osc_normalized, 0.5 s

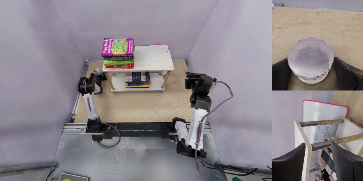R 263 -339 356, 90 -24 -37, -41 -16 -90, 48. L 545 378 21, 98 13 -12, 13 -99 0, 80. Camera -176 -3 952, 49 1 -87, 0 -100 -1

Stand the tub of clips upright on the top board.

[0.000, 0.000, 0.000, 0.000, 0.000, 0.000, -0.09, 0.000, -0.007, -0.006, 0.008, 0.004, -0.014, -0.63]
